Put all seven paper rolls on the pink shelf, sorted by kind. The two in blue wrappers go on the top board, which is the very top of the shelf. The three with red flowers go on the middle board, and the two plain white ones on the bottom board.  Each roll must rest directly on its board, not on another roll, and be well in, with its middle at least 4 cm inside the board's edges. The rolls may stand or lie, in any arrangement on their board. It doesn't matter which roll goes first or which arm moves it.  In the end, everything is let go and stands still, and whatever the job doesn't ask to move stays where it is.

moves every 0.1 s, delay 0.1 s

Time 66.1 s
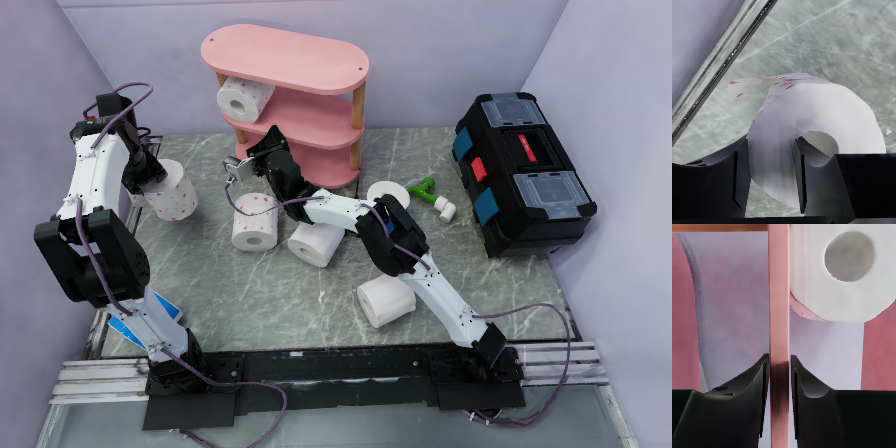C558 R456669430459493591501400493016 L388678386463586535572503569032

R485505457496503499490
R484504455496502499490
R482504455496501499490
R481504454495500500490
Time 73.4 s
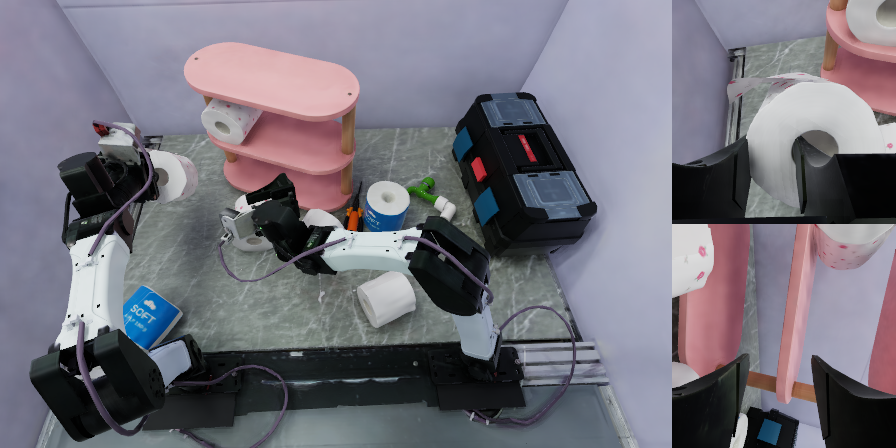C558 R468668381464524590498403524055 L401655382494528596599517501032

R569506453474499510500 L546468478533527524490
R570510454474500511500 L548470477534526526490
R570513454473500512500 L549472477534525527490
R570514455474501514500 L551475479534523529490
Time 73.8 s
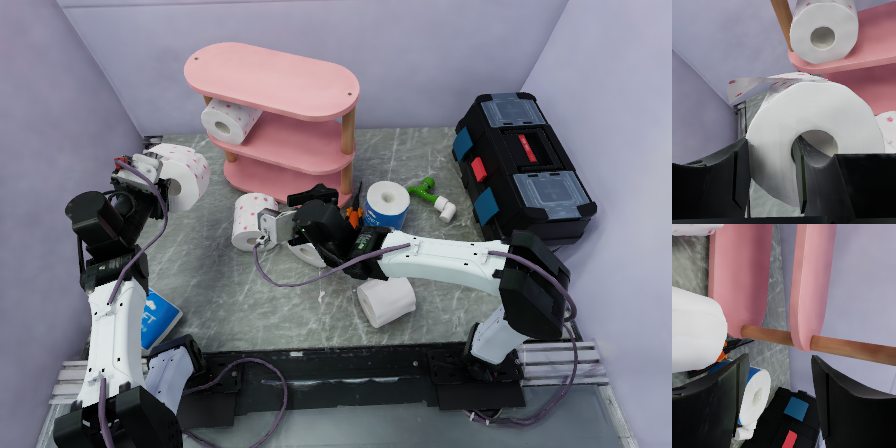C558 R489664370461536585509410543055 L413648374513501599591539487032

R570517455474501515500 L551477480535521530490
R567517459476502515500 L552481484534519530490
R564517462478503515500 L551484487533518529490
R557518468481504514500 L551481492531518526490
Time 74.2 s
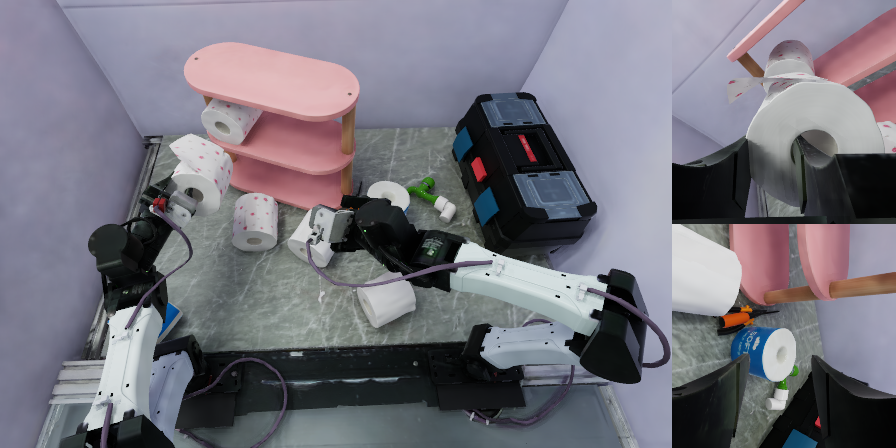C558 R510662361457543579526422557055 L430643369537480591575565484032

R552521471483504512500 L549478495530518523490
R543521475485504509500 L544485503523516519490
R536521478487503508500 L540494507518515516490
R527514483491503506500 L532498510513513513490
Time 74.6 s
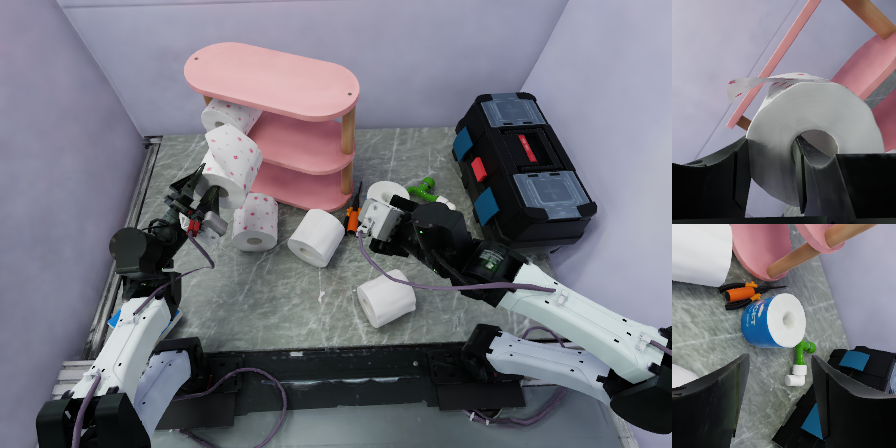C558 R527660356456543579542432560055 L446639369559471575557581487032

R521510488495502505500 L526496511511511510490
R512510490496501502500 L517496512507507507490
R505514492495499500500 L511502512503505504490
R501517492494498499500 L505503508501502503490
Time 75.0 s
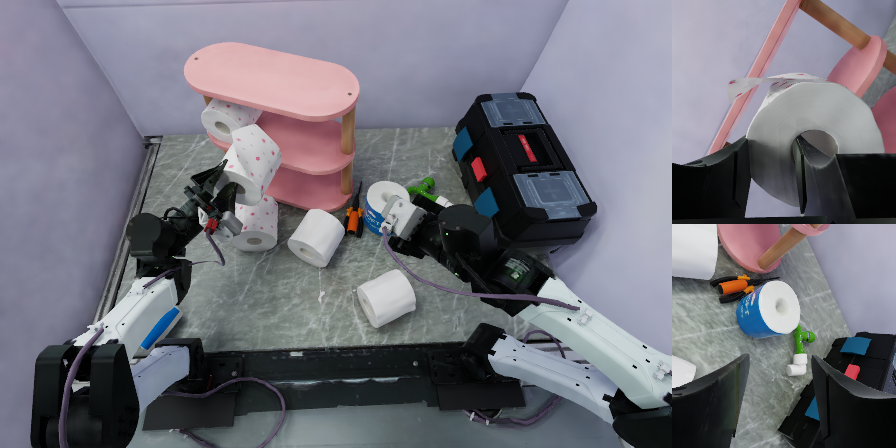C558 R534658355457539581550435558055 L453642373569474568549586483032

R501519493494498498500 L502502505
R501518493494498498500 L502497502503501502490
R501518493494499498500 L502497501503501502490
R501515493494499498500 L502496501503501501490
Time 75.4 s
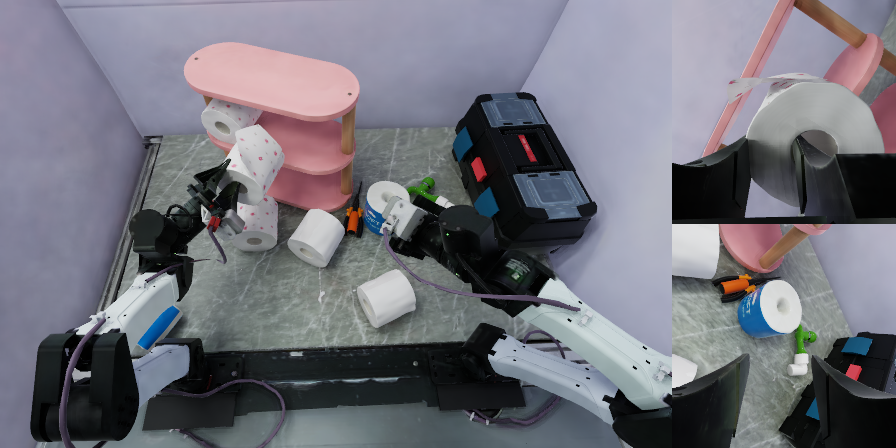C558 R534659354457541580549436559055 L454643374570475567548586482032

R501510495496499499500 L501497501
R500504497 L501498501
R499501499
hold
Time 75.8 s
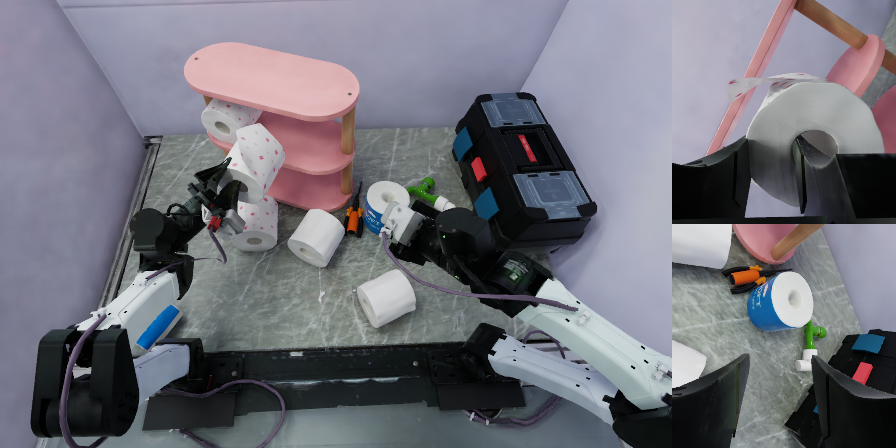C558 R534663353457545578547438562055 L454643374570474566547587483032

R500498501
R500498501
R500498501
R500498501
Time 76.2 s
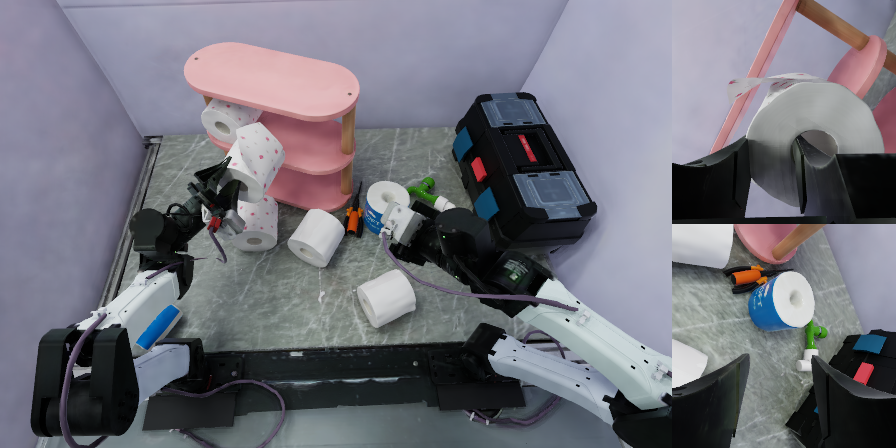C558 R534663352457546578547438563055 L454642374570474566547587484032

R500498501
R500498501
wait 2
L503505501500500508490
L506510502502500515490
L508509502503500519490
L508508500504499520490
L507508499504498520490
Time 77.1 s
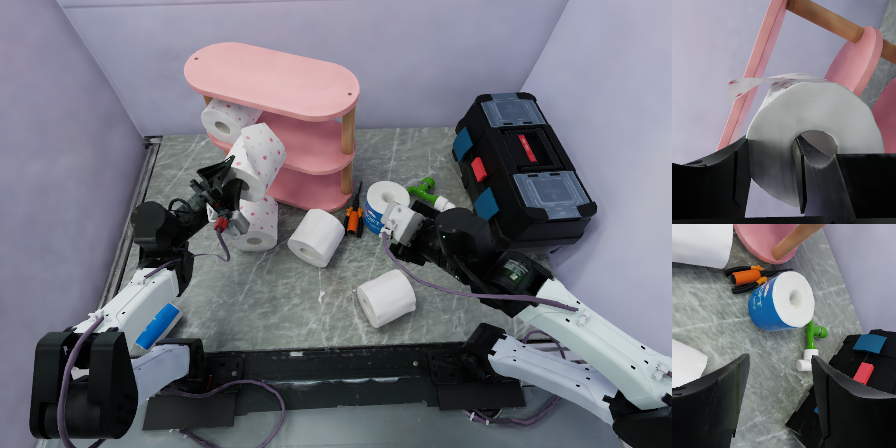C558 R534663353457545578547438563055 L456643375573480565537592487032

L506507499505498520490
L505509499505498520490
L504509500504498520490
L505509499504498520490
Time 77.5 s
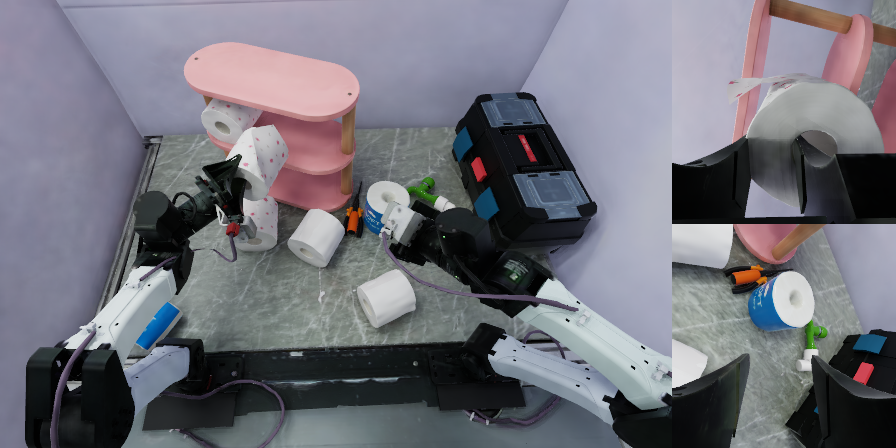C558 R534663353457545578547438563055 L458643375576489564520598493032

L506507498505498521490
L506507497506498521490
L505509497506498522490
L505509498506498522490
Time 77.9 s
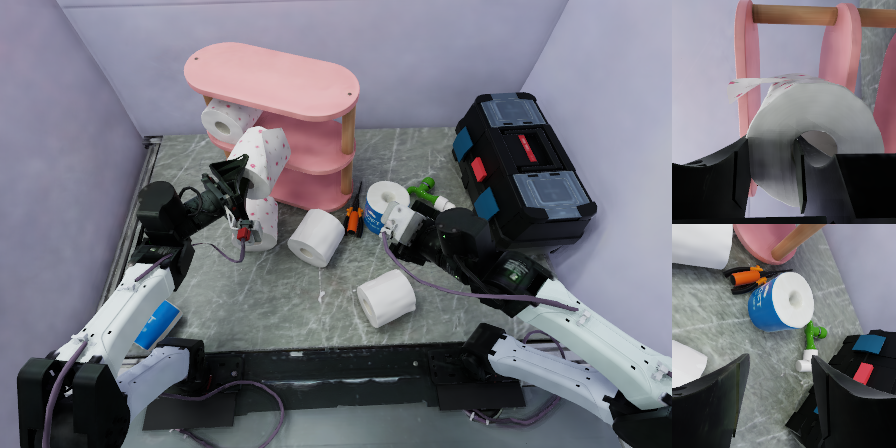C558 R534663353456545578547438562055 L461644375577499564501600499032

L505507498506499521490
L506504497506499519490
L506503496506500517490
L506503495504501512490
